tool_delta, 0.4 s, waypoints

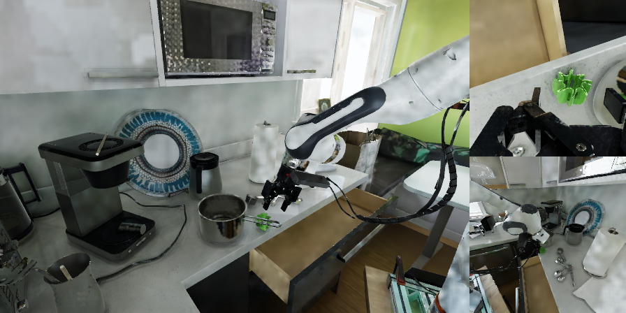R 139 461 681, -32 94 -9, -87 -33 -38, 76. Camera 547, 0 36 93, 100 0 0

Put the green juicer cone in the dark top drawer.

R491511505502501494500
